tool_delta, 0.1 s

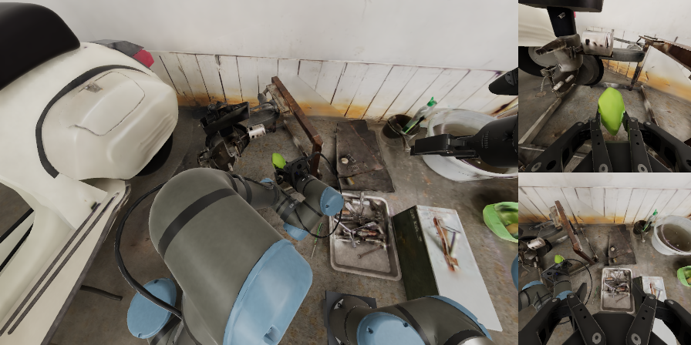R 365 333 231, 5 87 49, 99 1 -13, 87. L 63 663 416, -40 49 77, 86 -8 50, 42. Camera 953, -4 86 50, 100 5 0

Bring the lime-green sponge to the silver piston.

L556496486499519504460
